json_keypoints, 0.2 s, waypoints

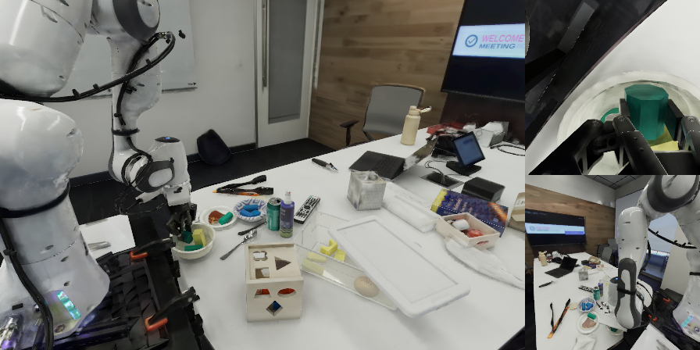R 292 256 55, 1 0 -100, 83 56 1, 37. Camera 138 -520 655, 46 77 -45, 86 -51 0
{"arm": {"points": [291.8, 256.4, 174.7, 269.0, 240.4, 54.6, 316.0, 272.5, 54.8]}}

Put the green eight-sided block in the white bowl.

{"arm": {"points": [291.5, 254.5, 175.4, 283.0, 249.2, 55.4, 299.7, 260.7, 55.4]}}
